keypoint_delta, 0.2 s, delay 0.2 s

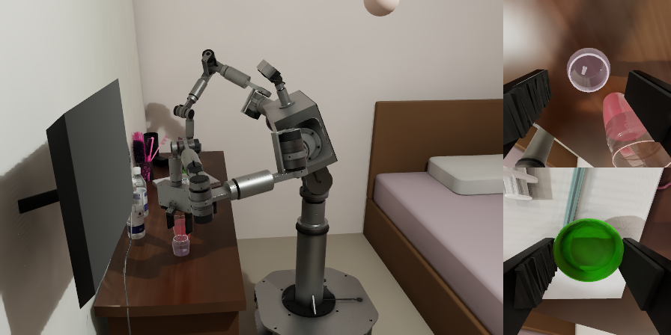R -317 781 2109, -7 100 7, -64 -9 76, 57. L -256 741 1412, 1 100 0, -86 1 51, 72. Base. Camera 848, 0 34 94, 100 0 0

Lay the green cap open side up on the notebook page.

R544511528513493487521507483 L500500500500499500500500500 B500500499
